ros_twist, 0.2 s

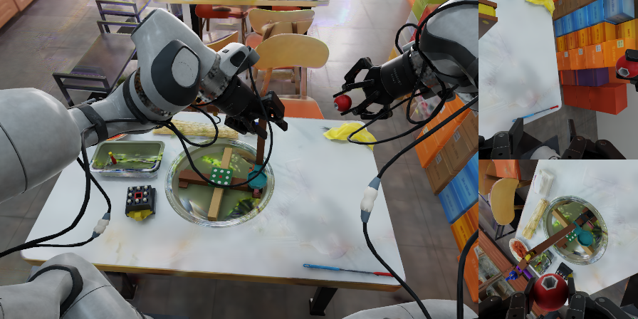R 453 -195 474, 25 60 -76, -70 -43 -57, 40. L 392 -41 434, 5 -69 -73, -15 -72 67, 56. Camera -120 -2 952, 63 5 -78, 8 -100 0

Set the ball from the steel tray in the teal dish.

right_twist: {linear: {x: 0.010, y: -0.021, z: -0.015}, angular: {x: -0.51, y: -0.41, z: 0.21}}
right_gripper: {position: 0.001}
left_twist: {linear: {x: 0.005, y: -0.001, z: 0.002}, angular: {x: 0.00, y: -0.02, z: 0.01}}
left_gripper: {position: 0.057}
